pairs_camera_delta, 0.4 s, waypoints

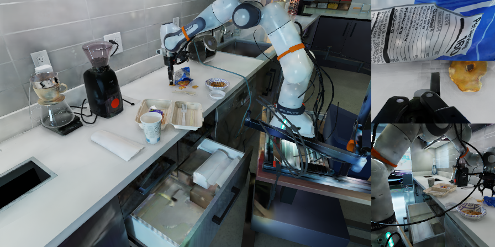R -90 -267 1489, 3 84 54, 4 53 -84, 56. Camera 630, 0 -83 -56

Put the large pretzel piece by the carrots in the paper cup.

position x=-1 y=+1 z=+0 rotation rx=+0.5 ry=+0.3 rz=+1.4 grip=-1
